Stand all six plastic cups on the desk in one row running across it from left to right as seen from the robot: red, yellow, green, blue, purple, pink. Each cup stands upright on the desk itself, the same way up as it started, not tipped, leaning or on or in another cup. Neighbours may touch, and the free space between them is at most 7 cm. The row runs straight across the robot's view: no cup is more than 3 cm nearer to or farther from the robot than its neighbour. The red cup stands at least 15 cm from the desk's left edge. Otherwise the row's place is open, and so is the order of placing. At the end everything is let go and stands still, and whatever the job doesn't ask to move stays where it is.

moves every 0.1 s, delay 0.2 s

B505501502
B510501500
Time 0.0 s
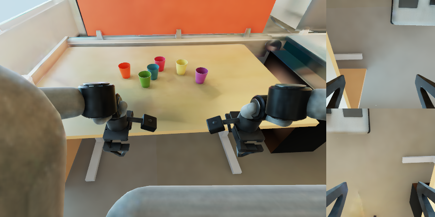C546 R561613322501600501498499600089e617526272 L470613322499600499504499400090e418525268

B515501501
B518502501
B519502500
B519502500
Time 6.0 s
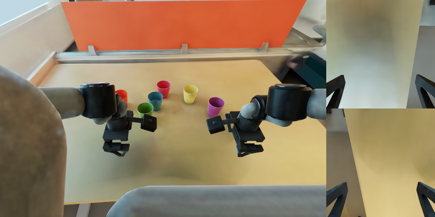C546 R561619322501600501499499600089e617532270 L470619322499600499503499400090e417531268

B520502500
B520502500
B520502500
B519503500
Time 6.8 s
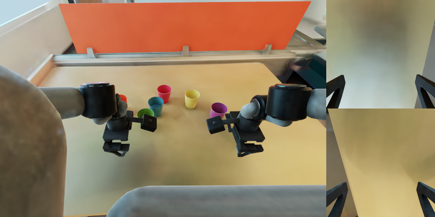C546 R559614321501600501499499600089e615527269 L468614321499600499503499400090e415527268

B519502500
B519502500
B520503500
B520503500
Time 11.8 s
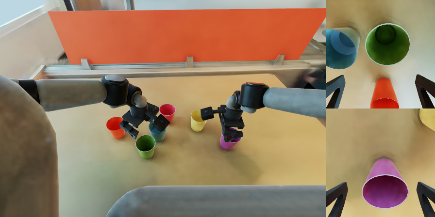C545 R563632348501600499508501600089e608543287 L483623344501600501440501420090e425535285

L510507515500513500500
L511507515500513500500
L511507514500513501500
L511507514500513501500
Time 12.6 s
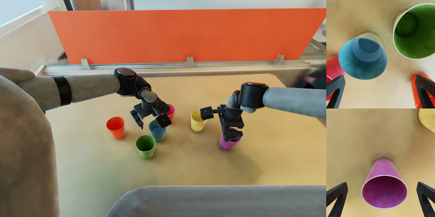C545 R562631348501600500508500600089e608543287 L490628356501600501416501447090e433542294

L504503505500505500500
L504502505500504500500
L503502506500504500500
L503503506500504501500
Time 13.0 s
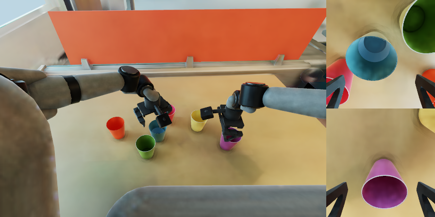C545 R562631348501600500508500600089e608543287 L492630359501600500411501454090e437544297

L503503504500504501500
L504503504500504500500
L503502505500504500500
L502502505500503500500
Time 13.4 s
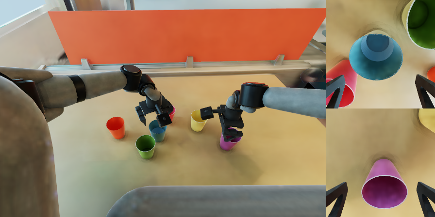C545 R562631348501600500508500600089e608543287 L493630361501600500409501459090e439545298

L502501503
hold
hold
hold
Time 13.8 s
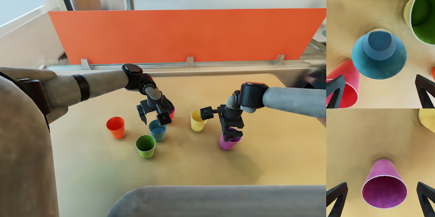C545 R562631348501600500508500600089e608543287 L494631362501600500408501461090e440546299

hold
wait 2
R501512502 L500513501
R501525504 L501526501
R508529501 L504529494
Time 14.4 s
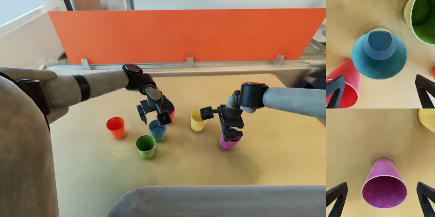C545 R562632348500600500508500600089e608544287 L493632363500600501408500461090e441547299

R513524498 L507523490
R520513500 L507513489
R525507500 L507507489
R521502500501502499495 L505503491501500500495
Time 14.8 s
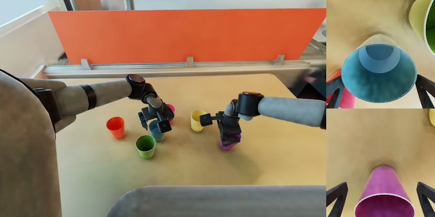C545 R564641348499600499507501600089e607548287 L494641361500600500408500461090e442551300

R513501500501502499495 L500501495501500500495
R504500500501501500491 L497500498500500500491
R500499500501500500491 L498499500500500500491
R502493500500500500491 L499493500500500500491
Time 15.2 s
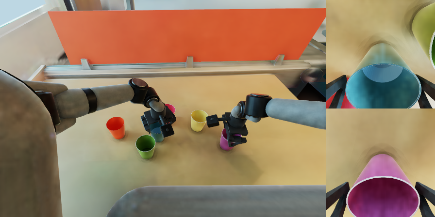C545 R570643348500600500508500600081e609547285 L496642358500600501408500461081e442552299

R502486500500500500491 L500486499500500500491
R502475500500501500495 L500475500500500500495
R501469500500501500495 L500467500500500500495
R503480500500501499495 L499477501500499500495
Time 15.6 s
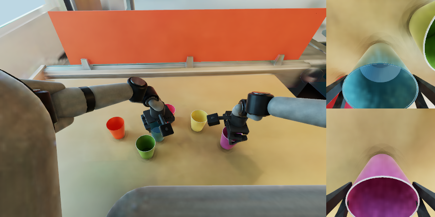C545 R570638348500600500507500600076e610545284 L496638358500600500407500462077e440550299

R504493499500501499505 L498491501500499500505
R503501496
R502501496 L499500498
R501501497 L499500498
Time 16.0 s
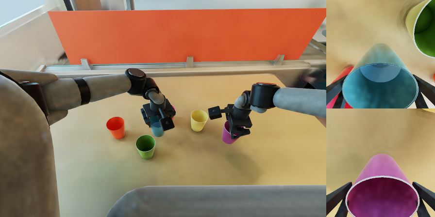C545 R570632350500600501507499600076e611541284 L496632358500600501407501462077e439546298

R501501497 L500500498
R501501498
hold
hold
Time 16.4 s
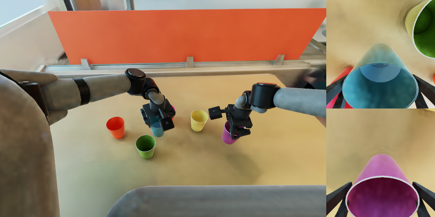C545 R570632349500600501508499600076e611541284 L496633358500600500408501462077e439546298

hold
L504499497500494500500
L509499494500489500500
L513499490500488500500
L512500490500488500500
L511500489500488499500
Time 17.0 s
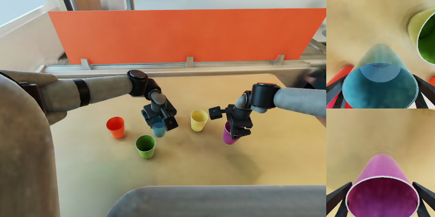C545 R570632349500600501508499600076e611541284 L499632357500600501414500449077e438547298

L510500489500488499500
L509500489500488500500
L509500489500488500500
L509499488500488500500
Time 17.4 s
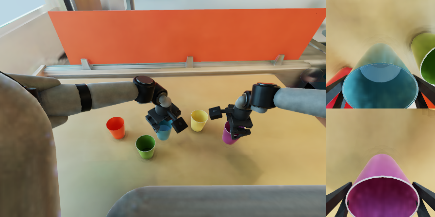C545 R571632349500600501508499600076e611541284 L502632353500600501425501434077e438547297

L509499487500488500500
L508500487500487499500
L509500488500487499500
L509500488500488499500
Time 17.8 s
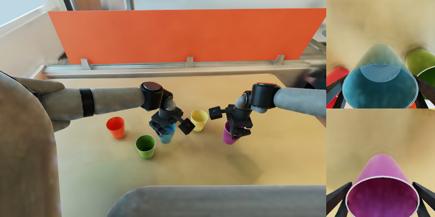C545 R571632349500600501508499600076e611541284 L505632348500600501439501420077e438549296

L509500488500488499500
L512501488500489499500
L513502488500489499500
L513507488501488499500
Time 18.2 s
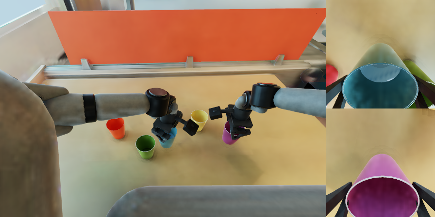C545 R571632349500600501508499600076e611541284 L506633344499600500454500411077e438551296

L513511488501488499500
L511517491501493499500
L509520496501498498500
L505515500
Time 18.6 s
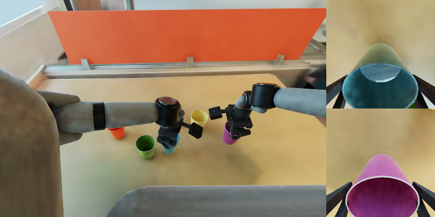C545 R571632349500600501508499600076e611541284 L509637339500600500472500404077e441556297

L502510502
L504503504502501500514
L504501505502501500514
L503485504502501500510
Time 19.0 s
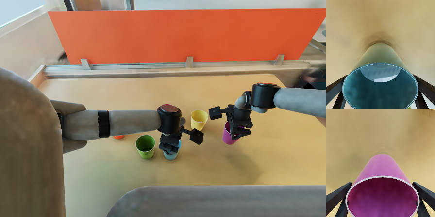C545 R571632349500600501508499600076e611541283 L510642338500600499473499404081e442559296

L502470504
L502472503
L490480508501497500500
L479482510500494500500
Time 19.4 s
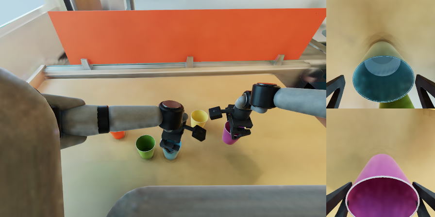C545 R571632349500600501508499600076e611541283 L512634339501600501471501404090e441556297

L471486515501492500500
L471493516501492500500
R486499496500498500500 L470501513500492500500
R473498493500496500500 L471503513500492500500
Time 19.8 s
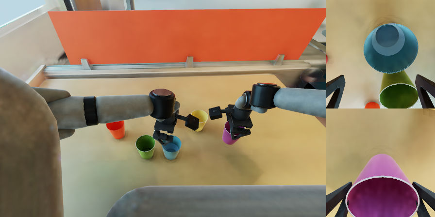C545 R571632349500600501508499600076e610542284 L501629344500600501482501402090e436552295

R463498492500493501500 L471502515501492500500
R461496496502493501500 L470503515501492500500
R464497496502493500500 L470503514500492500500
R464498495501492500500 L470503514500492501500
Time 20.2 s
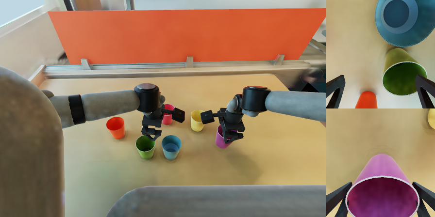C545 R559633344500600499503501600076e608543286 L490629349501600501493501400090e432551292

R464497495501491500500 L470502515500493501500
R464496496501491500500 L471502515501494500500
R466504496501491500500 L470503514501494500500
R468512497501492500500 L470504514500495500500
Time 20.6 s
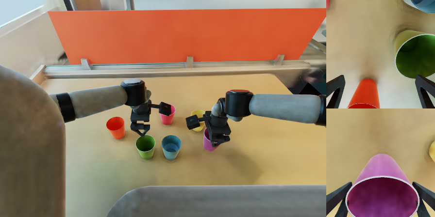C545 R545633341500600499492501600076e603546291 L478629354500600501503501400090e429550289

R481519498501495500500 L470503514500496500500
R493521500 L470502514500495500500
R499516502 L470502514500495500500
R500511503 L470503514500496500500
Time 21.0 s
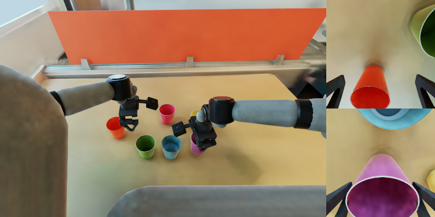C545 R536639339500600499484501599075e599550294 L466630360500600501510501401090e427549288

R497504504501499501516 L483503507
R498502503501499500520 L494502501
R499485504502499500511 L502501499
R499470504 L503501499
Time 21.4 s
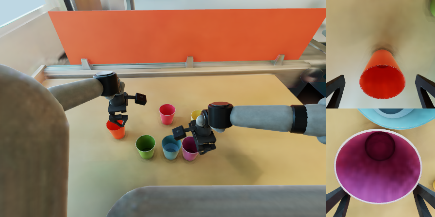C545 R537642338500600499484501599089e598551294 L457631364499600501515501401090e426549287

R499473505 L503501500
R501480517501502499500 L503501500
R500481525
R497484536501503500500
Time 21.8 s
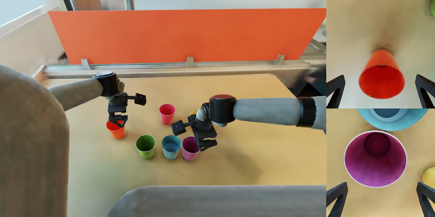C545 R537634339500600499483501599089e598548295 L458631364500600501515501401090e426549287

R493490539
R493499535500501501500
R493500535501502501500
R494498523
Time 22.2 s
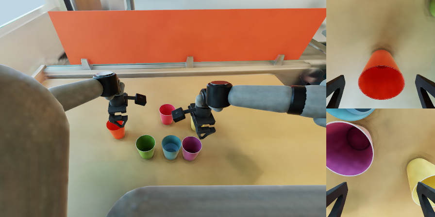C545 R536631352501600499487501599089e594547298 L458631364500600501515501401090e426549287

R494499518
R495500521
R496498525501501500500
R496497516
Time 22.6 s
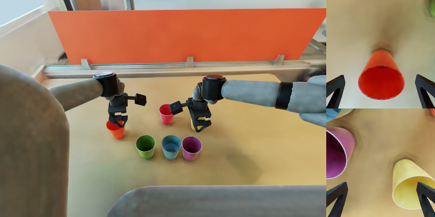C545 R535632361500600499489501599089e590549301 L458631364500600501515501401090e426549287

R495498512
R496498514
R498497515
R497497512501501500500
